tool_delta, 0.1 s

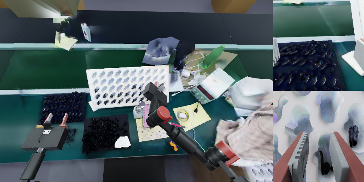R 164 644 310, 25 47 85, 77 44 -47, 19. L -377 606 97, -3 37 93, 100 3 2, 70. Base. Head 0 54. Camera 784, 4 93 38, 100 -5 0

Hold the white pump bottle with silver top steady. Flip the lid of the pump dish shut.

R504500496500500500501 L500500500 E500499
